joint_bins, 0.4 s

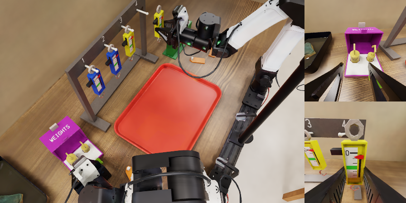R joints 17 88 30 57 16 -1, 423 -168 228, 100 2 -2, 2 -100 2, 36. L joints 33 113 33 52 41 19, 402 375 71, 92 -18 -34, -20 -98 0, 55. Camera 110 415 794, 26 -44 -86, -86 -51 0

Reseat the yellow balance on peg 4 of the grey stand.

128 127 128 127 128 128 70 128 128 128 128 128 128 152
